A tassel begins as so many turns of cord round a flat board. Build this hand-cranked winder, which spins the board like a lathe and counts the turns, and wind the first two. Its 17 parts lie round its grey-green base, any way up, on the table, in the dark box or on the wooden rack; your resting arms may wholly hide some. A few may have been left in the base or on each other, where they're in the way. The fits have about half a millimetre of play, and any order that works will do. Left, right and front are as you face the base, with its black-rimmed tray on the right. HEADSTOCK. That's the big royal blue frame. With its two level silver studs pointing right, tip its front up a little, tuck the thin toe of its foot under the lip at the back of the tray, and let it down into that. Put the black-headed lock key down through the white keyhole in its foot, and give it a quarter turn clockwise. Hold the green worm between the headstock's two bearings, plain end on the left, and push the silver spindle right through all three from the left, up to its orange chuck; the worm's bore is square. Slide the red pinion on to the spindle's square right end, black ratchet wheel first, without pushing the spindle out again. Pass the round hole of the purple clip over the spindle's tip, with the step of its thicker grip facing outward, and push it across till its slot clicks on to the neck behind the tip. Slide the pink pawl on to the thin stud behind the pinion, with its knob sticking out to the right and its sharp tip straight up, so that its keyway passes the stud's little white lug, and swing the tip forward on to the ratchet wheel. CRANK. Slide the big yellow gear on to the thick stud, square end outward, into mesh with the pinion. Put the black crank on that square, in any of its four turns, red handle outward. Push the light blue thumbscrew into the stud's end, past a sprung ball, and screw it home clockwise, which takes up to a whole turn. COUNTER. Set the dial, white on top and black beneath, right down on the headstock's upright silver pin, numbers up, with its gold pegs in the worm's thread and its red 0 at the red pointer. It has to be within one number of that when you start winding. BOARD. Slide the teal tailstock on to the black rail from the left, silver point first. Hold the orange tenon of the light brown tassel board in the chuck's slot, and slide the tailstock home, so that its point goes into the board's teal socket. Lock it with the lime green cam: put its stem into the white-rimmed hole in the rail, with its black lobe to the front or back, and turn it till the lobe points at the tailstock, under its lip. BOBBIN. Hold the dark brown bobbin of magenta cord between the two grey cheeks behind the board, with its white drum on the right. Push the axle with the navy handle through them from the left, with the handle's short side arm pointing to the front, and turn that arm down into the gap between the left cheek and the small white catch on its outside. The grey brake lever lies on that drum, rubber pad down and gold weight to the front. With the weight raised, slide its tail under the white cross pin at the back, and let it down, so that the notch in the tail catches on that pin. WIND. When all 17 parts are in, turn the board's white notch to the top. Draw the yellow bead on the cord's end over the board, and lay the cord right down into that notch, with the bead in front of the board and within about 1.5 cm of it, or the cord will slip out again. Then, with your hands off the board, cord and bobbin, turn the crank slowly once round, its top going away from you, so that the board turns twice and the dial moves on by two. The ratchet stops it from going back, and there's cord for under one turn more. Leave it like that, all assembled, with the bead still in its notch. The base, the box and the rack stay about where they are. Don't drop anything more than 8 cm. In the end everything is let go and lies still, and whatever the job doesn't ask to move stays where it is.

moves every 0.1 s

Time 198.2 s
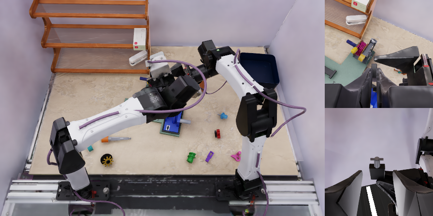C561 R506674370408530475526498403046 L504667371482528594593472526008

R517498496 L500494500
R519504501497499498500 L500494500
R518508506496500498500 L500497499
R517509509496501499500 L500498499
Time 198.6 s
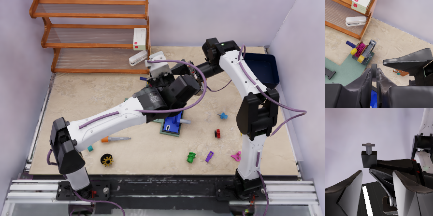C561 R510671370408531474527500404046 L504666371482527595592471526008

R516510509496501499500 L500498499
R514510508496501499500 L500498499
R513510508497501499500 L500498499
R512510509497501499500
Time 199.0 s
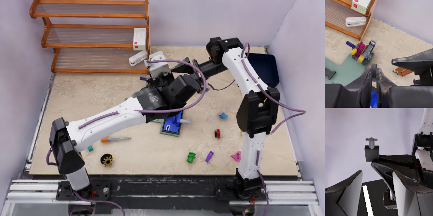C561 R513670371408531475526501404046 L504666371482527595592470526008

R513510509497501499500
R510511508497501499500
R508512507496500499500
R506513505495500498500
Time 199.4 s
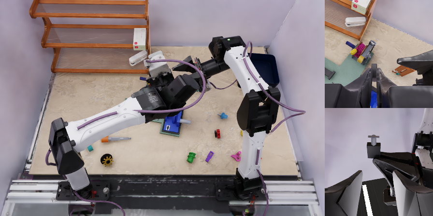C561 R514669372408531476526502403046 L504665371482527595592470526008

R505513505495500498500
R505514505496501498500
R505513505496501499500
R504513505496501499500
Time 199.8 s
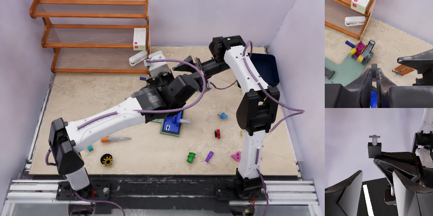C561 R515670372408531476526501403046 L504665371483527595592470525008

R503512504497500499500
R501509501497500499500
R500504499
R500500497
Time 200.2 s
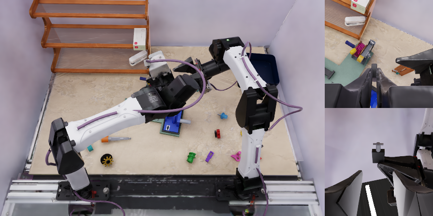C561 R515673374408531475526499403046 L504665371483527595592470525008

R500499497
R500499497
R500498498
R500497498
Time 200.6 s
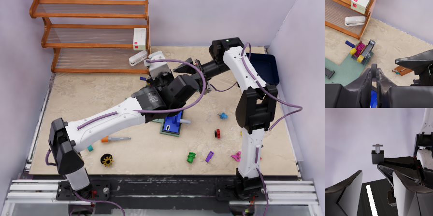C561 R516673373408531475526497403046 L504665371483527595592470525008

R500496498
R500496498
R500496498
R500496498
R508506497521497493505 L511507492504508484493
R516515497541494487505 L523515483509515469493
R523518496555492484509 L520530471510520464493
R526517500562492484506 L521529466511521462493
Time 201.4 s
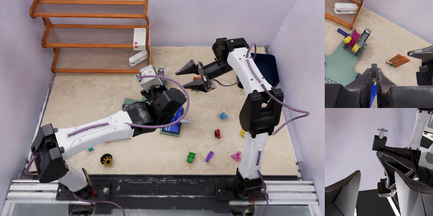C561 R519675370413545480531519407053 L503676365497526596587454516008

R526516505564492484509 L520541468509522482493
R525518509563492484505 L516557472507522502493
R525518512563492483509 L517558481506519519493
R525516516564492483505 L518553488506517528493
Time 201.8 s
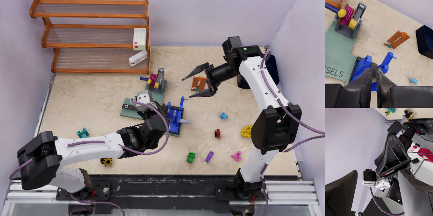C561 R526679365421561500542555428063 L504694357514523596589454498008

R525513517564492483509 L520544494506514530492
R525510519565493483505 L518545496505513532493
R525507520566493483509 L515550495504512531492
R525504521566493483506 L515551494503511529493
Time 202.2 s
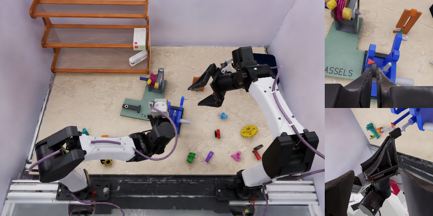C561 R533683360429565526556575465073 L509707356517524596597482487008

R524500523567493483509 L510555493502509523493
R523497524567493483505 L505556493500507518492
R524495523567493483509 L501541494500504511492
R524491522568493482506 L501523496500503506493
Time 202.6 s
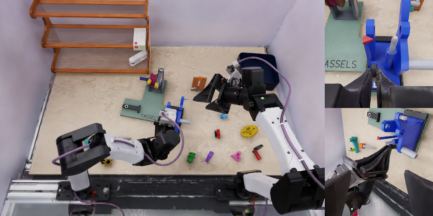C561 R540688356433555551567574508082 L510721355517527595598500482008

R525496516561495484509 L503508497501502502493
R524501510554497485505 L503505497
R518497513540499489500 L502506496
R510489518529499493500 L501507496
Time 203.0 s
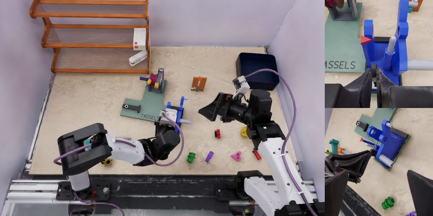C561 R546693353436540565573558536089 L511721355518526595598499481008

R504480524521499495500 L501508496
R503483523516500497500 L499508498
R502486520513500498500 L498506499
R502486519512501498500 L498502500
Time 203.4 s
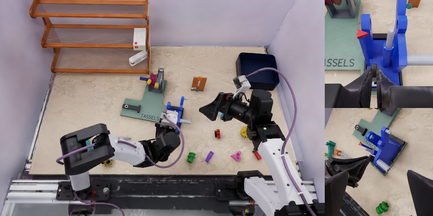C561 R546692355436537567574554540089 L511723354519527594598501480008

R502486517511501499500
R501486514510501499500
R501486511509501500500
R501488508507501500500
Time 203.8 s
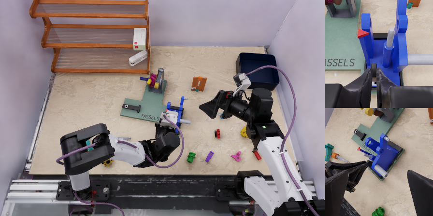C561 R546691358436533569574551544089 L511723354519527594598501480008

R501492506505501500500
R501495503
R501498501
hold
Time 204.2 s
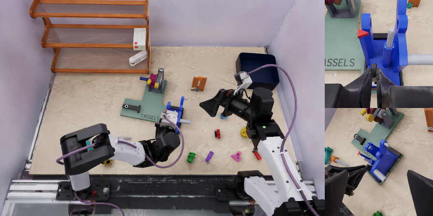C561 R547689359437531571575549545089 L511723354519527594598501480008

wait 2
L500500499500501499493
L501501497
L501501497
L502500498
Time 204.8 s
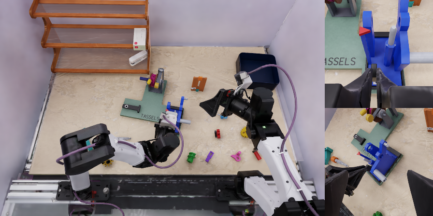C561 R547689359437531571575549545089 L510723354519527594598501480008

L503499499
L503499498
L503499498
L503499498
L502499499
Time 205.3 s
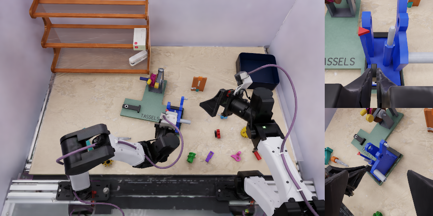C561 R547689359437531571575549545089 L511723354519527594598501480008

L502500499
hold
hold
hold
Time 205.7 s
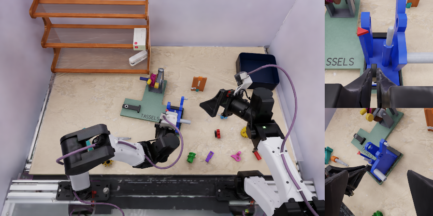C561 R547689359437531571575549545089 L511723354520526594598500479008

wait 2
L501501500500501499493
L502501501501501498493
L501504500
L500507500501500500493
L499508500
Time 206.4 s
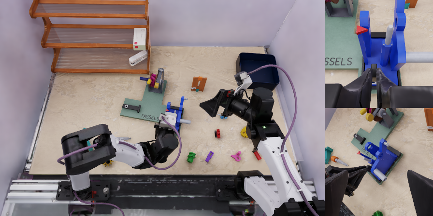C561 R547689359437531571575549545089 L512724353521525594598498479008

L499506500
L499504500
L499504500
L499504500
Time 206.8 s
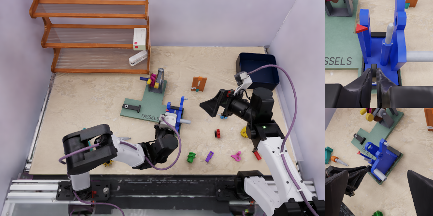C561 R547689359437531571575549545089 L512724353521525594598498479008

L499504500
L499504500
L499504500
L499503500
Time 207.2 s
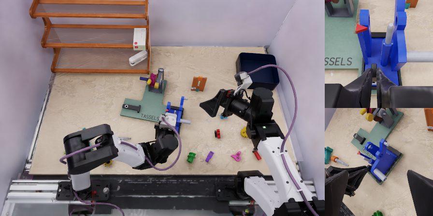C561 R547689359437531571575549545089 L512724354521524595598498479008

L499503500
L499503500
L499503500
L499503500
L500503500
L500506500
L501508500
L501510500
L501507500499500499493
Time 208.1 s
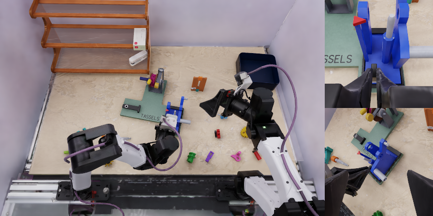C561 R547689359437531571575549545089 L511727353520526595598501479008

L501504500
hold
hold
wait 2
L504499500500506498493
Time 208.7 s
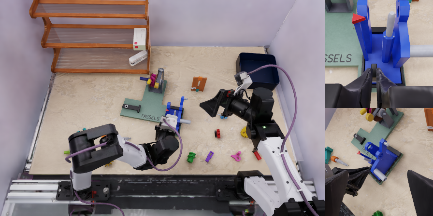C561 R547689359437531571575549545089 L511728353520526595598501479008

L509496499500513497493
L508496499500517498493
L510496497500520499493
L510496496500521499493
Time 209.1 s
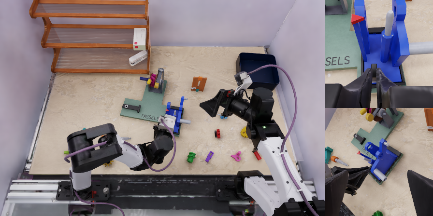C561 R547689359437531571575549545089 L511728353529525593595500470008

L510497495500522499493
L510497495499522500493
L510497495499522500493
L510497494499522500493
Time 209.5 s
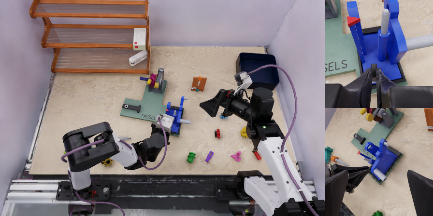C561 R547689359437531571575549545089 L511728353542525587590499457008

L510498494500522500493
L510498493500522500493
L510498493500522501493
L510498492499522501493
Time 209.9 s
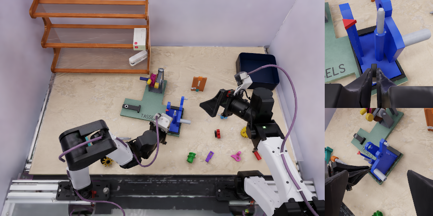C561 R547689359437531571575549545089 L511728353554524581583500445008

L509498492499523501493
L509499491499523501493
L509499491500523500493
L508499490500522500493
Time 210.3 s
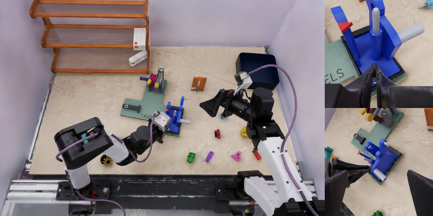C561 R547689359437531571575549545089 L512728353565525572574499433008

L508499490500522501493
L508499490500522501493
L508499490500522501493
L507500489500522501493
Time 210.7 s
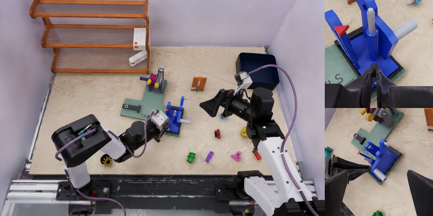C561 R547689359437531571575549545089 L512728354575524562564499423008

L507500489500522501493
L506501489500522501493
L506501489500522501493
L506501489500521501493
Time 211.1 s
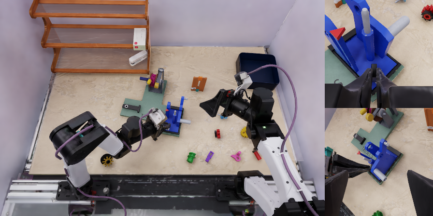C561 R547689359437531571575549545089 L512728353583524550552499414008

L505501489499521502493
L505501489499521502493
L505502489499521501493
L504502489499521501493
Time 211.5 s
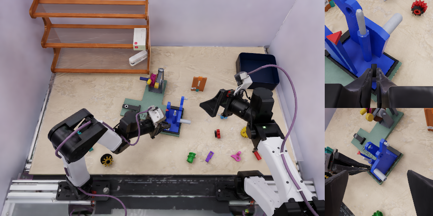C561 R547689359437531571575549545089 L512728353589524538539499408008

L504502489499521501493
L503502489499521501493
L503502489499521501493
L502503488499521501493
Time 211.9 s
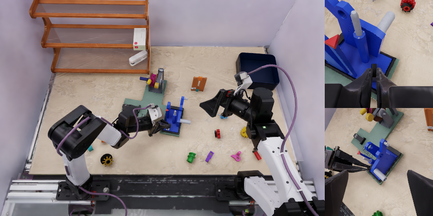C561 R547689359437531571575549545089 L512728353594524525526500403008

L502503488499520501493
L502503488498520501493
L501503489498520501493
L500503489498520502493
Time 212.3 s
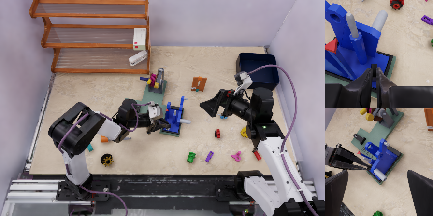C561 R547689359437531571575549545089 L512728353596524511512500401008

L500504489498520502493
L499504489498519501493
L498504490498519501493
L497504490498519501493
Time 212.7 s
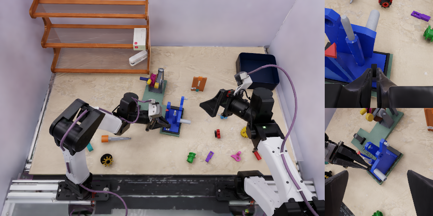C561 R547689359437531571575549545089 L512728353597524497497500400008

L497505489497518501493
L498504492498515501493
L499502495499512501493
L499501498499509501493
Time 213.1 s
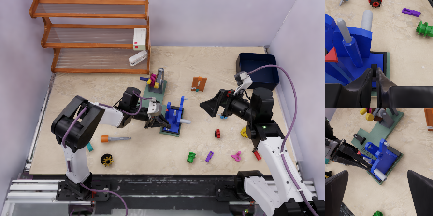C561 R547689359437531571575549545089 L512728353596524485485500401008

L500500499500507500493
L500500499500505500493
L500501499500504500493
hold
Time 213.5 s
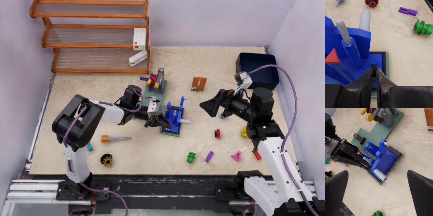C561 R547689359437531571575549545089 L512728353595524481481499402008

hold
hold
hold
hold
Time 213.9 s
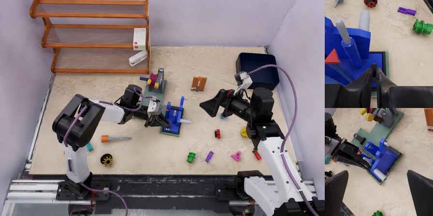C561 R547689359437531571575549545089 L512728353595524480480499402008

hold
hold
hold
hold
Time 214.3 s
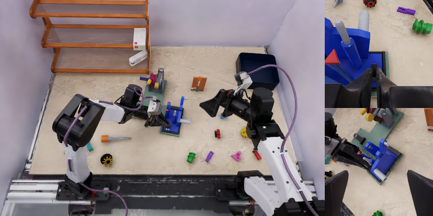C561 R547689359437531571575549545089 L512728353595524479479499402008

L500500499500500500516
L500500500500500500516
L500500500500500500515
L501496501
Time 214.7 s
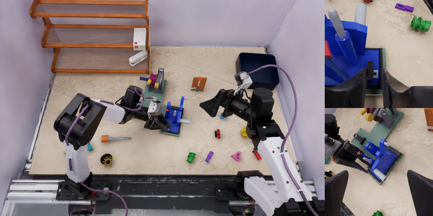C561 R547689359437531571575549545089 L511730352594526478479495402023

L502491503504500498500
L502491504505500498500
L502491504505500498500
L495490504504500497500
L488489503502499497500
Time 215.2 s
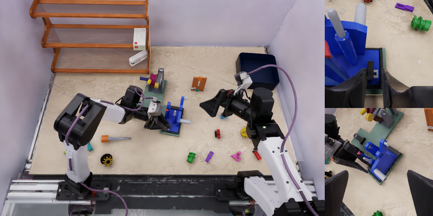C561 R547689359437531571575549545089 L511730352594526478479496402023

L488489503502499497500
L486489502
L485491502
L484492501
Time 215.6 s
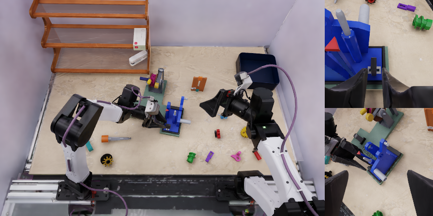C561 R547689359437531571575549545089 L509728353595525480480499402023

L484493500
L486491500
L487490500
L488488502500501498500
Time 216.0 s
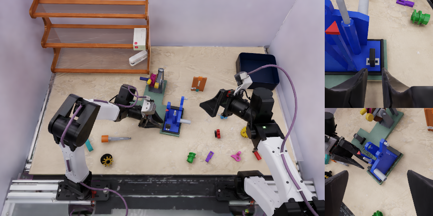C561 R547689359437531571575549545089 L505729353595526480480498402023

L490487503
L493487503
L496487502
L498488502500501497500
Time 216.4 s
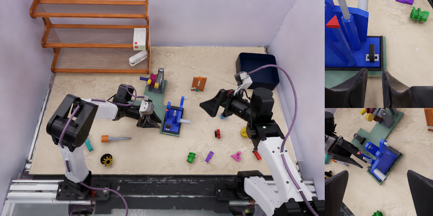C561 R547689359437531571575549545089 L503729353594527480480498402023

L498488502500501497500
L498488503500501497500
L499488503
L499492502
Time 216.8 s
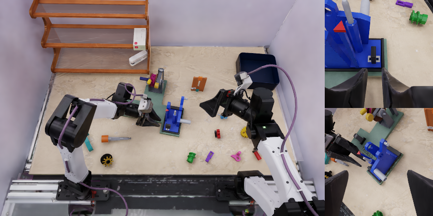C561 R547689359437531571575549545089 L503726354595525480480499402023

L500497499
hold
hold
hold
L500502500
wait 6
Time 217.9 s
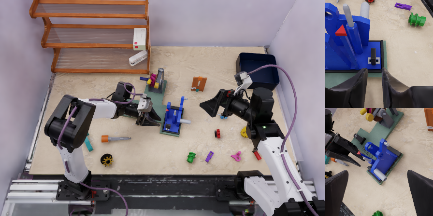C561 R547689359437531571575549545089 L503725354595524479479499402023

R498522480499491488500 L481487504487483501514
R497544459498482476500 L463473507475468502514
R496558445498477469493 L446460512472456501524
R495567437496475466493 L442449521477451500514
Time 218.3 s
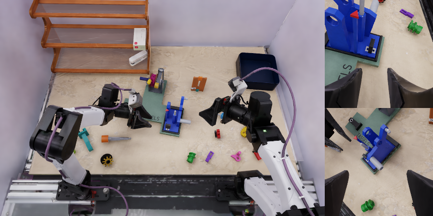C561 R545695351434539564575535556085 L492718354597523500505481402044

R497572437495477465490 L442453520476450500523
R501573441494480464495 L441466512470450501514
R504571444496482463492 L439475507465449501524
R506569447498483463500 L437481503462449501515
